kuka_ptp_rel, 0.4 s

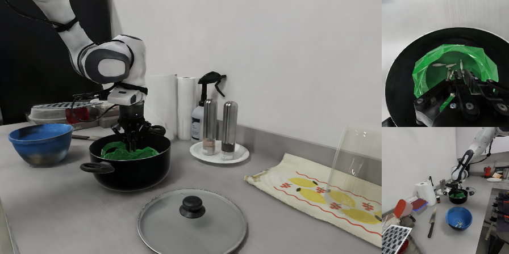R joints 7 37 -4 -112 12 148 94, 612 49 76, 0 10 -99, 98 -18 -2, 12. Camera 239 -596 368, 68 68 -29, 71 -70 2

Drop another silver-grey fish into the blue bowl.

PTP_REL {A1 0.20, A2 3.38, A3 0.16, A4 1.22, A5 1.13, A6 2.34, A7 -0.07}
GRIP(12.5)
